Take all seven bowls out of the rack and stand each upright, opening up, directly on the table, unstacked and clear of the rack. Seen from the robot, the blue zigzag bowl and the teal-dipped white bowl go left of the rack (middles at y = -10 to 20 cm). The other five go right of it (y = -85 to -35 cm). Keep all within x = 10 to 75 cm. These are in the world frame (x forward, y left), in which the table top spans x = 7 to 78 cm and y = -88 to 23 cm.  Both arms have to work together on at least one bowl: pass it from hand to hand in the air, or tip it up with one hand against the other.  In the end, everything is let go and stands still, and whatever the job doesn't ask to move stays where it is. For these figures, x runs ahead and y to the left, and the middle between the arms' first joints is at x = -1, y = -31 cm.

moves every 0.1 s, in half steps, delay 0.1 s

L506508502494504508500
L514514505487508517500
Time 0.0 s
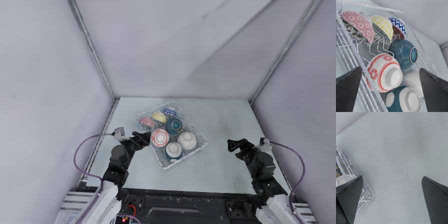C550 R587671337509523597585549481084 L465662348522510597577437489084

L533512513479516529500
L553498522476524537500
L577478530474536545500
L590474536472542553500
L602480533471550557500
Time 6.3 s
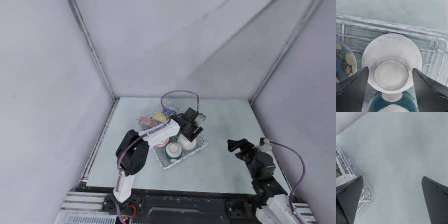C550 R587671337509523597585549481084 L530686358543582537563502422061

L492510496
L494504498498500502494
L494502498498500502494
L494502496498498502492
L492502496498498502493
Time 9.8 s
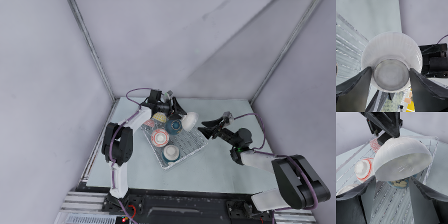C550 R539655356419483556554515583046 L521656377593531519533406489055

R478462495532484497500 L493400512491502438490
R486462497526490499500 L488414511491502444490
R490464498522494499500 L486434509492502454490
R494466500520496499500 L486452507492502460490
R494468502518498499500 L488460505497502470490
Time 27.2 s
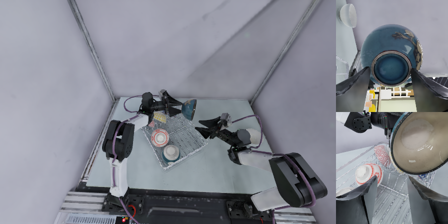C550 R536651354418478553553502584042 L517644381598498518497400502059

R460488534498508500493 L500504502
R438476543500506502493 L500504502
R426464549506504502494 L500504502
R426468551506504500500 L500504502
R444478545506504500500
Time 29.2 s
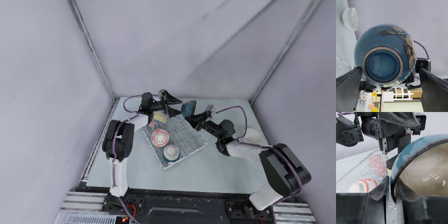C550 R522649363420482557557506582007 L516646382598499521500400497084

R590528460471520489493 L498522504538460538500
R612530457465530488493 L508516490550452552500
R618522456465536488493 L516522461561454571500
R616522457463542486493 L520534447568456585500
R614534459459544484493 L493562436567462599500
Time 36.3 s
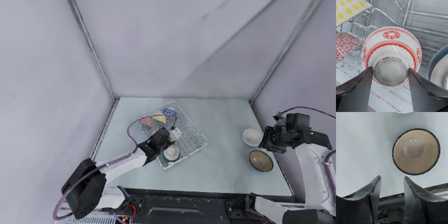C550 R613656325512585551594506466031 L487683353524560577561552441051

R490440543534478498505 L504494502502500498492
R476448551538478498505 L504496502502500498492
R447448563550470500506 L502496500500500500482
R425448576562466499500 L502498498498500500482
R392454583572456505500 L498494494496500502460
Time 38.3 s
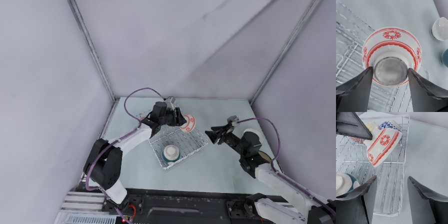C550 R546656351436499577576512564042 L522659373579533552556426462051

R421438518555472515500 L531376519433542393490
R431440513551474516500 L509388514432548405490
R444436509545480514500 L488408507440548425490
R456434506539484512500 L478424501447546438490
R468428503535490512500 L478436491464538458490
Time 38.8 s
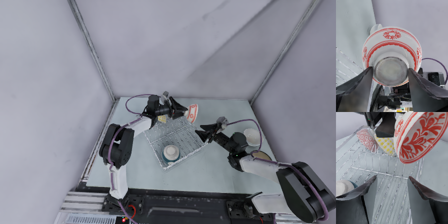C550 R537660354428491568568508573042 L522652381595509531512401493051

R476424503533492511500 L481446489477532469490
R482428503529494511500 L489448484489524480490
R484434503526494509500 L493452488499516486490
R484438503524496509500 L496458490502510492490
R484440505522496509500 L496464494504506494490
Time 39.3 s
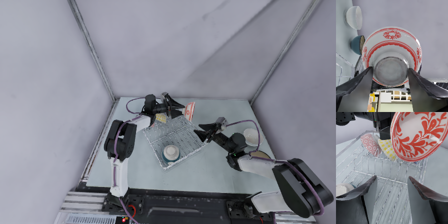C550 R536657354426486566566505575042 L520649380598501519500400505051

R486446505520496507500 L496468498504504496490
R492462502514498505500 L496470498506502496490
R498480500508500504500 L494474500506502496490
R500494498 L494480500
L496486500
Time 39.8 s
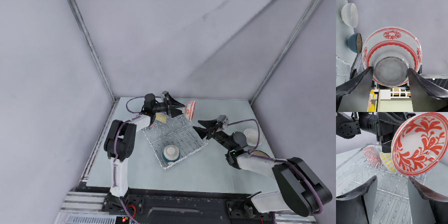C550 R534650355426477563565500576042 L520646380598498518498400503051

R502506500 L500492500
R502508500 L502494498
R502508500 L502496498
R502508500 L502496498
R500508500
R500508500
R500508500
R500508500
R500508500
R500508500
R502508500
R502506500
R502506500
R502506500
R502506500
R502506500
R502504500
hold
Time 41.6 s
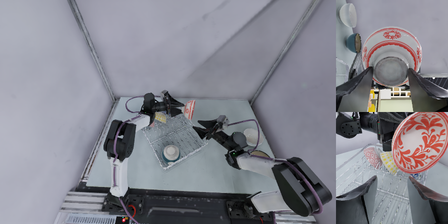C550 R534650354426477563565500576042 L519645380598498518497400503051

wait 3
L500504500
R492498508
R485496517498498500500 L500504500
R467488532498496500493 L500504500
R450472544500494500493
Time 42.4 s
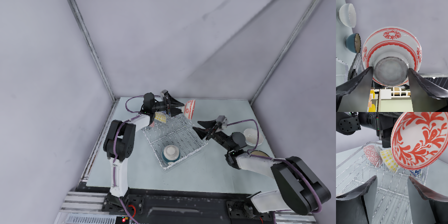C550 R533653355425480564565502576041 L519645380598498518497400502051

R438452551506494504494
R438448551508494504500
R454458540506496504500
R467466530506498502500
R481472517504500502479
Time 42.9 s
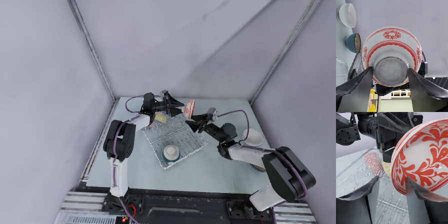C550 R523648363423479560561502579036 L519645380598498518497400502051

R486474511506500502479
R490476508506500502470
R490476506506500502484
R488476505506498502490
R488476503504496504490
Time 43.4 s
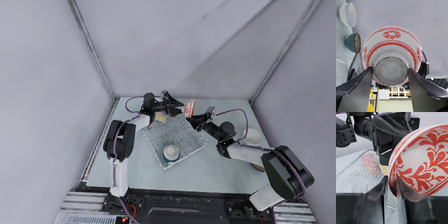C550 R523648365424480562563501578010 L519645380598498518498400505051

R488476501504496504490 L500500500504500500524
R490478498504496504490 L502500498504500500524
R492478496504496504491 L504500496506502500523
R496482494508496502495 L504504494
R506488492506498500495 L496512504500498504500
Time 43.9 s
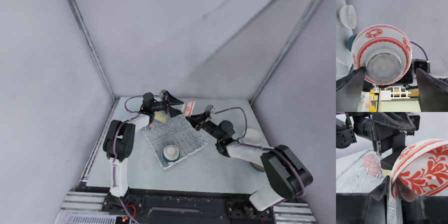C550 R522648365424480562563503578006 L518644381598497519497400501074

R516496491502498498495 L487520515498494508500
R536508490494504492495 L482530543503482516500
R554522490487508489495 L477538569505472524500
R575530486477518481495 L481542601514458537500
R596538490473526477495 L482544627524448549500
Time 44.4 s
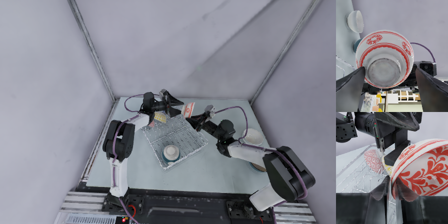C550 R525650364423487563563507578006 L518646385597503525504400494074

R600542491467534470495 L486560635529446569506
R598552493464536464495 L488586631530446583506
R600564497458540460495 L481616611525452601506
R602568499456542456495 L478644587517458613500
R608560503454546454495 L460652554512470626500
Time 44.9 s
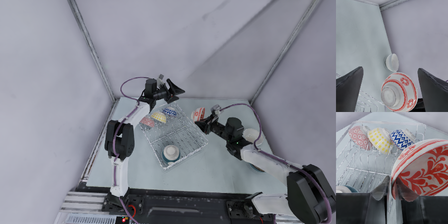C550 R538658361434516574575513564006 L518644407578523558546416472081

R612548503456548452495 L437644533508478634500
R620544498454548448495 L419620514508486634500
R626546494451550446495 L408598502508492634500
R634552490445552442495 L412596492504498620500
R636562488439554439495 L421598488499500610500
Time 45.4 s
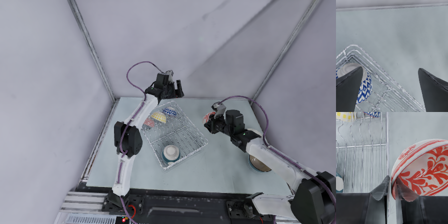C550 R553662362462551577592508540006 L511650411544553572590470467081

R639574486433554437495 L433612489490502587500
R643576481429556437495 L448616494487500569500
R639576484433556441495 L460612498484500547500
R632572488437556445495 L470606499484498533500
R612586489446550450495 L480594497483498521500
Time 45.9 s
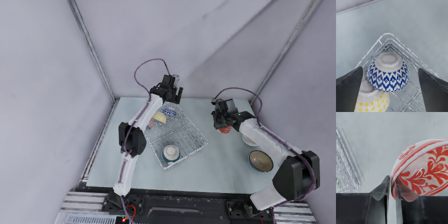C550 R569673366502582557598488513006 L504659410524564573594504465081

R594598490450546454495 L488582497485498515500
R575610480460536462495 L492570498486498511500
R561612477466528468495 L494562500488496509500
R555592471475520473495 L496556502490496508500
R549574470481514477495 L496554502490496508500
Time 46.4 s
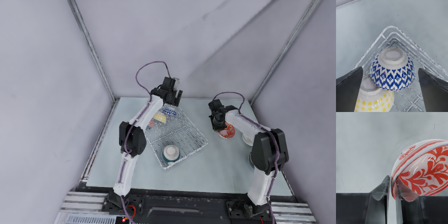C550 R576693368524591535597474501006 L503663410522566572593507465081

R547552470487510479495 L498554500490498506500
R545540470489508480495 L498542498490498504500
R545526472491508482495 L500522496494500502500
R543520474491506482495
R543518472491506484495 L500488498
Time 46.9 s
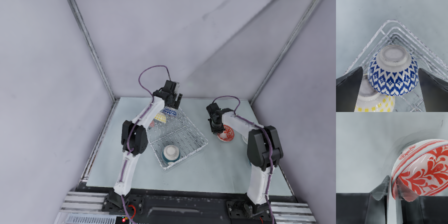C550 R577698368526591533596473499006 L502671410519571568593509465081

R541518470489506484495 L500488498
R543518470489506484495 L500488498
R541518468489506484495 L500488498
R537518470489504486495 L500486500
R527514473488504491495 L500486500
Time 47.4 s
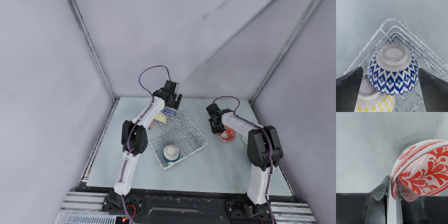C550 R580699367532589533594467497006 L502671410519571568593509465081

R517512477490502496495 L502486502
R509510480490502500495 L500490502
R507510480490500500495 L500492500
R503508482490500500495 L500494500
R499508486492500502495 L500496500
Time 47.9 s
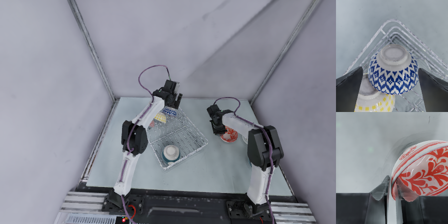C550 R581699367534588532594465497006 L502670410519571568593509465081

R499508486492500502495 L500496500
R499506486494500502495 L500496500
R499508486494500502495 L500496500
R497506488494498502495 L500496500
R497506488494498502495 L500496500
R497506488494498502495 L500496500
R497508488494500502495
R497506488494500502495 L500496500
R497506488494500502495 L500496500
R497506488494498502495
R497506488494498502495 L500496500
R497506488494498502495
R498504492496500502527 L502502506502498500490
R500502498498500500527 L503508512504498500490
R500502496498500500524 L507526520502496500486
R494494504502500500500 L509544528502496500492
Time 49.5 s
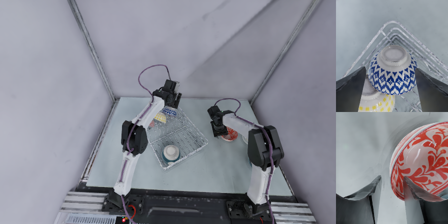C550 R583700363535589528593464497031 L503669411520569570594508466067

R490482500502498500500 L511566532500494502494
R486470495500498500500 L512586535498494504500
R480440499506496498500 L510600534494494506500
R472410509512494497500 L507600530492494506500
R455376528530482495505 L505580524494496504500
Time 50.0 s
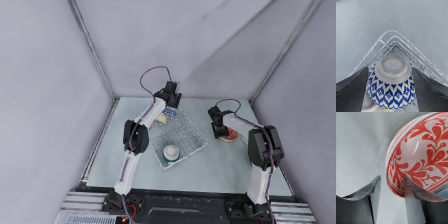C550 R584699360537590523593463499031 L504677414518569570594509466064

R438346545546472492505 L503560522496496502500
R422342550559456485505 L503544520
R414350550565444479500 L501542518
R410376544569434475500 L501544516
R409398534569430471500 L499546514496496502500
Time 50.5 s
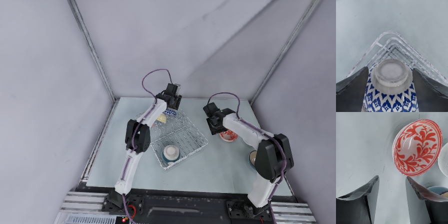C550 R572680361533580550588455513037 L505679416518569570594509466064

R410406536569432471500 L499544514496496502493
R408400544573434475500 L499544512496496502493
R406390548575436479500 L499544512496496502492
R406386544575436480500 L496542508496496502500
R404382540575438482505 L494528506496496502494
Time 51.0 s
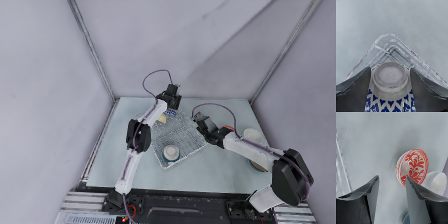C550 R559676360516559579568435534037 L505684417518570569594509467055

R402378537575438486505 L494508504
R397374531575436486505 L496500500498498500494
R393370525576432488500
R385366517578426488500 L500500496498500500493
R378364510580420488500 L500500496498500500493
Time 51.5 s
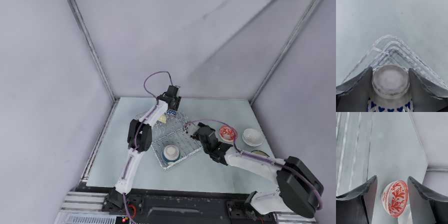C550 R547671361489535593542417536042 L505684418517570570594510468052

R378366504579420486500 L500502496498500500483
R380368498579418486500 L498502496
R390376497574426491500 L498498496
R404392496566436491500 L500496496
R424408498554450496500 L502478500502500500490
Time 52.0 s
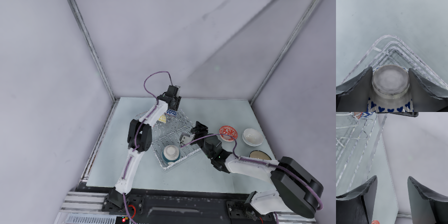C550 R532663361452513587517404524042 L505684418517570570594509468052

R444418499544464500500 L506462502506500498490
R460424498536476504500 L506428504512502495490
R468432497528482509500 L506394506520500491490
R474438497524488509500 L510356500525500483490
R480442499521492511500 L514322493531500473490
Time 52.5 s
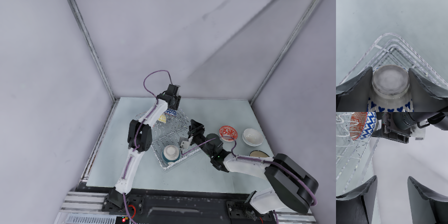C550 R528660362441507581511402516043 L505682417516570569595508469052

R482444499521494511500 L525300485526496453490
R482444499519494511500 L537286478523494435490
R482448499519494511500 L551314468506492412490
R486454499514496509500 L558348459489492396490
R490462500512498507500 L558384447471490383490
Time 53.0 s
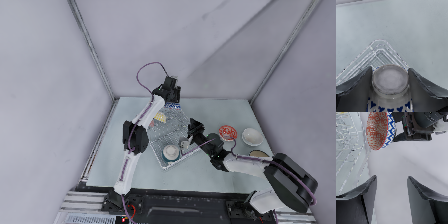C550 R527657362439502580512401512043 L511660413532561572595478476052

R492470502508498506500 L551408440454488378490
R494478502506498504500 L545410432444490376490
R494486500 L547394426440492375490
R498496500 L538380420440494379490
L528368415439496385490
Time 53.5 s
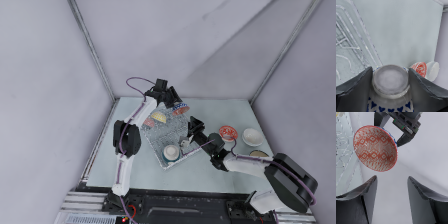C550 R526653362439496579515401507043 L515659400562559552559421519052

L518370419447498400490
L511378425454502414490
L507394438471506435490
L504408448482508449490
L504418464496510464490
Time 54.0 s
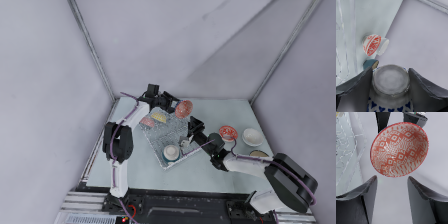C550 R526653362439496579515401507043 L515652392578548541526416548052

L503424472507510474490
L503426478513510481490
L501430478515510485490
L501434478515510487490
L501434478517510487490
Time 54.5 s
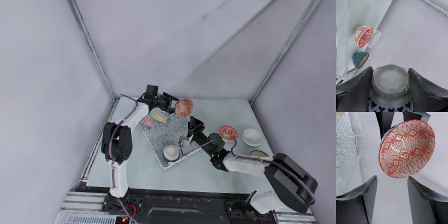C550 R526653362439496579515401507043 L516650391580545539521417552052

L499440480515508487490
L499454484514506491490
L500478492508504496490
hold
L502520504
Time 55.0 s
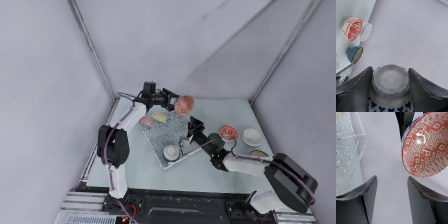C550 R526653362439497579515401508043 L516640388585536539517411543052

L500522506494498502490
L500522506
L500520506
L500518506
L500516506
L500516506
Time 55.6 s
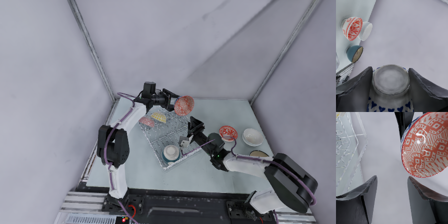C550 R526653362439497579514401508043 L516640388585536539518412544052

L500514506
L500512504
L500506504
hold
hold
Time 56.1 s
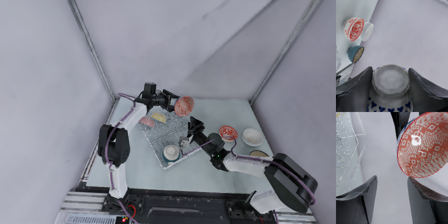C550 R526653362439497579514401508043 L516642388584537539518413545052

hold
hold
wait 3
R494496508500504500500
R489494517500506498500
R474488533502508498492
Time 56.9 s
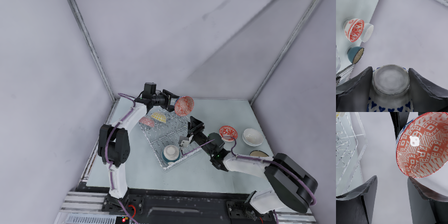C550 R525651363438496579515401507043 L516642389584537539518413545052

R466492546500510496492
R462498552500510496494
R462498552500510496500
R474502541500508496500
R485508531498508496500
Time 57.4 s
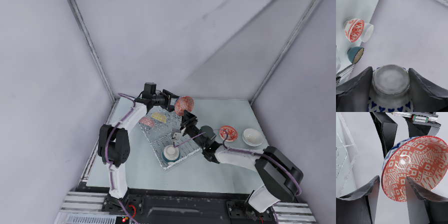C550 R516647371440493580516401504035 L516642389584537539518413546052

R499510518498508496480
R505510512498506496480
R504506508500506498470
R508494508504506500483
R508488508506506502491
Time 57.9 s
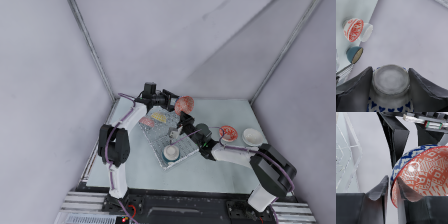C550 R515650373440498580514401508006 L516642389584537539517412545052

R508484508508506502494
R508484506508506502494 L500500498500502502526
R508484506506506502494 L500502498500502502526
R506484504506504502500 L500504496498502502522
R502480502506502504500 L498506496
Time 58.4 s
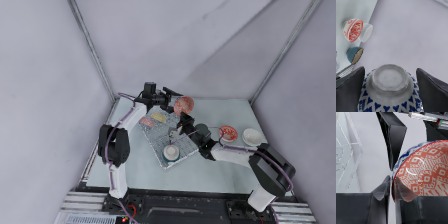C550 R516651373442499582512401507004 L516642389584537539517412545077

R500480500506500506500 L492510502496500504500
R498480500504498506496 L484512511494498506500
R502484500504500506496 L469494515494492510500
R506490502502502504496 L453482520495486514500
R508496506502512502496 L435446519497478520500
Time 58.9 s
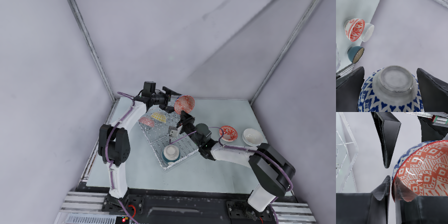C550 R516648374443495582514401504004 L513640390583540540519414548077

R511500512502520502496 L425416518501472524500
R507506520502534502496 L422392512507464528494
R501514524502544500496 L422384504513458529494
R487524527502554498496 L438410491514450533489
R481530529502562498496 L449424482514444535493
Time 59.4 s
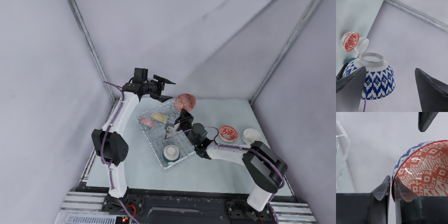C550 R515648378459492591516401498004 L502621394568546557521413546069

R480532533502566498496 L470452465514438539489
R480532533502566498496 L496468454516438539493
R485528529502558498496 L511490443514436541488
R489524525500550498496 L509508446512432541492
R497520514498536496496 L508518454512430541490
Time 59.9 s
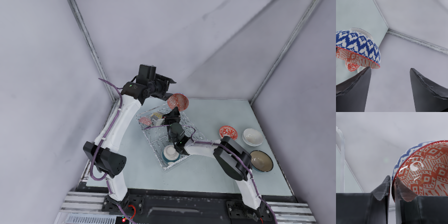C550 R507652385493486599515402488004 L507614384538551577527414544052

R496518508498524496496 L506524456512432541494
R498518500496512494496 L504520462514440537500
R496518498494506492496 L501514468514446533500
R492518496494500490496 L495508484513456525500
R488518497494498490496 L496506494511464520500
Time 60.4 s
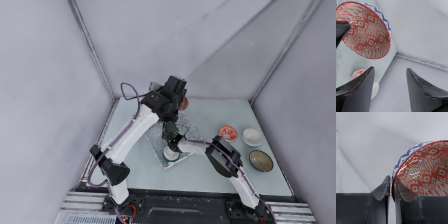C550 R508652387506485599516403484004 L516617374508550586533417545046

R486520497494496490496 L486506501507474514500
R486520497494496490496 L480504503504480510500
R486520499494496490496 L480500503504486508500
R488520501494496490496 L484500501504488506500
R492518502494498492496 L486502501504490506500
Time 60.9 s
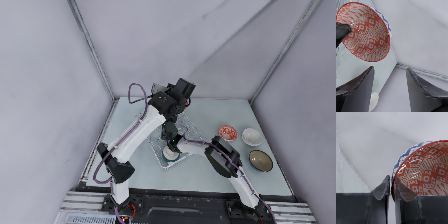C550 R507652386505485599515402485004 L515617374500549587533418546046

R496512502496498494496 L488502501504490504500
R498506502 L492502500502492504500
L496504498
L498506498
L500506500
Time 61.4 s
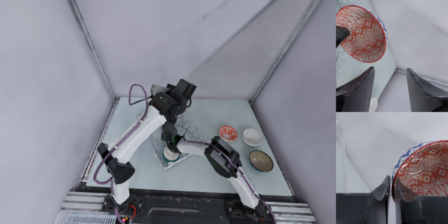C550 R506654386504487599512402487004 L514617375495547588532417546046

L500506500
L502506500
L502506500
L502506500
L502506500
L502506500
L502506500
L502504500
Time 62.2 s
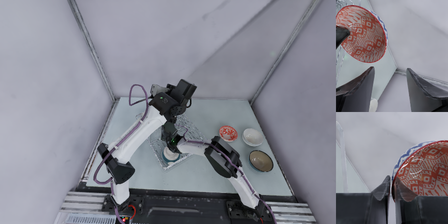C550 R506654386503487599512402487004 L514617375494547588532417546046

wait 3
L509504514502506498500
L515508527504508496500
L514524551504510496489
L511528572504510494489
L498540586504508496492
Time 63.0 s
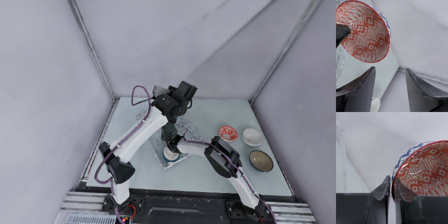C550 R506654386503487599512402487004 L516622378497548588533418546036

L494544590502506498500
L499532570504506498500
L504510552506506496500
L505492532508506494480
L501482520508504494480
